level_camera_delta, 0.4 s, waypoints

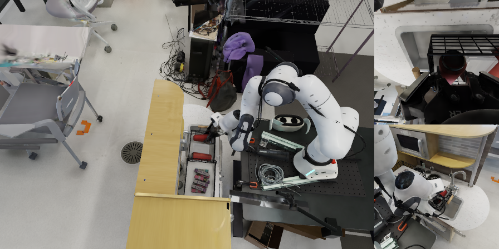R 111 1387 731, -45 89 8, -9 4 -99, 48. Camera 1469, 0 86 51, 100 0 0

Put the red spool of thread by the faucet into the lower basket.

R498504501501500500459
